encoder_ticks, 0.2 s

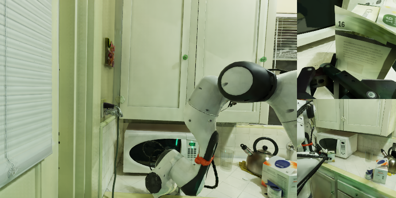R joints 20 25 1 -129 -94 119 -27, 579 11 49, 55 -73 -41, -80 -60 0, 89. Camera -86 509 516, 91 -42 -5, -41 -91 4
2274,2338,2054,580,974,3400,1735,89

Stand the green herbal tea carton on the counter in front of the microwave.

2273,2326,2055,575,979,3400,1729,89
